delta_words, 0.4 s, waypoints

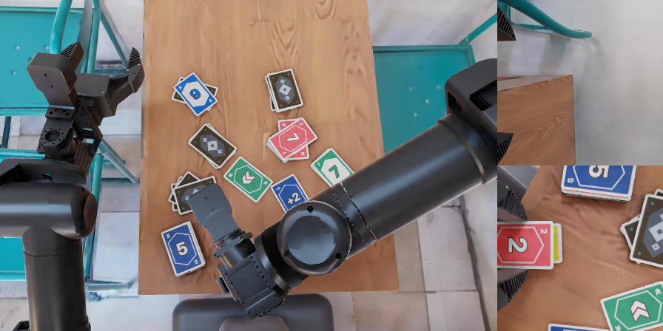R 2 704 -9, 0 100 0, 85 0 52, 53. L -249 632 379, 11 29 95, 99 -1 -11, 94. Camera 750, 0 97 24, 100 0 0

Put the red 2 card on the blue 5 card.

R left 75 up 10 away 19 cw 6 close 4
